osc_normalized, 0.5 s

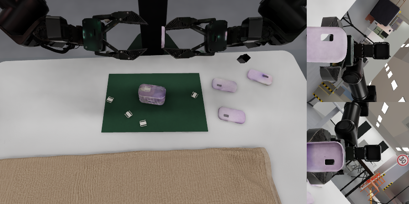R 328 -27 206, 4 100 -2, 76 -4 -65, 61. L 323 21 191, -4 -100 -3, -78 1 63, 46. Camera 715 -23 559, -47 1 -88, 4 100 -1

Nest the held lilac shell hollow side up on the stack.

[-0.004, 0.019, 0.001, 0.029, -0.009, 0.011, -0.32, -0.019, -0.049, 0.007, -0.031, 0.011, 0.008, 0.24]
